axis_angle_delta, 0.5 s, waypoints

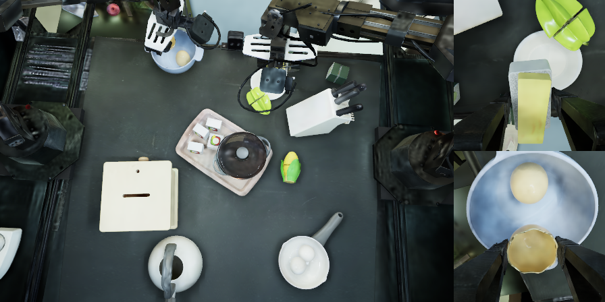R -269 -171 78, -4 -8 -100, 97 -26 -2, 38. L -196 114 107, 3 15 -99, -10 -98 -15, 36. Camera 162 7 754, -22 -1 -97, -6 100 0

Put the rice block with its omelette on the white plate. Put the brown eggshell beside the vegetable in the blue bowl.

right position: 0.0 -0.4 -0.7; rotation: -0.82 -0.55 0.15 0.9; gripper: 2.7
left position: -0.6 0.0 -4.2; rotation: 0.40 0.25 0.88 1.1; gripper: 2.5
